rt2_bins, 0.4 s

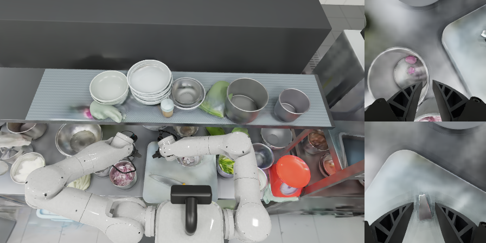R 391 128 47, 30 17 -94, 50 -87 0, 34. L 367 296 116, 29 2 -96, -42 -90 -14, 26. Camera -81 35 1244, 49 0 -87, 2 -100 2

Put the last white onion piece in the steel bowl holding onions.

0 129 128 128 128 129 128 255 128 128 128 128 128 128 180
